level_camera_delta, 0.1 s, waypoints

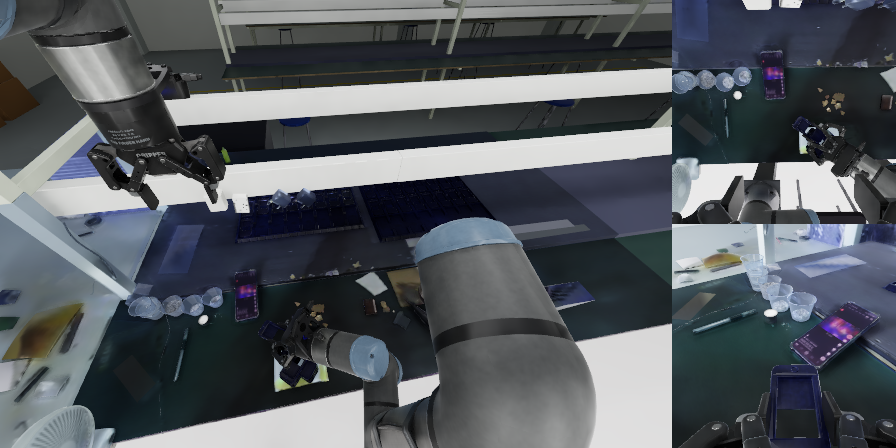R -162 705 234, -77 54 34, 40 0 92, 46. L -239 268 289, 0 100 -1, 99 0 15, 88. Camera 786, 0 74 67, 100 0 0

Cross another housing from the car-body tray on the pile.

R554486446501481502474 L500501500500500499501
